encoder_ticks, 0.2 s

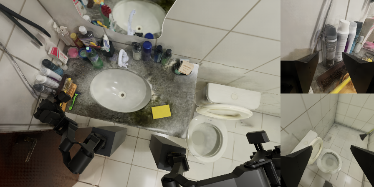R joints -63 68 74 -47 0 -1, 158 -512 280, 35 -67 -66, -88 -47 1, 86. L joints 66 78 16 46 12 3, 177 526 111, 57 77 -28, 81 -59 1, 52. Camera 148 9 927, 19 4 -98, 22 -98 0
1336,2825,2892,1515,2048,2041,86,2803,2933,2229,2568,2188,2083,52

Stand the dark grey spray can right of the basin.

1336,2825,2892,1515,2048,2041,86,2774,2965,2251,2588,2139,2063,53
